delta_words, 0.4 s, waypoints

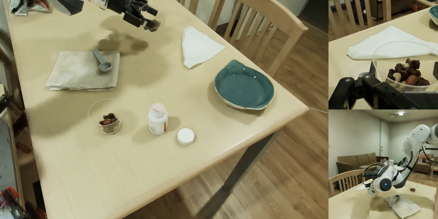R -28 405 730, 90 43 -8, -9 -1 -100, 83. Camera 506, 1 78 62, 100 -1 0

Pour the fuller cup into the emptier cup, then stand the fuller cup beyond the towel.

R left 10 up 18 near 39 tipnear 5 close 1
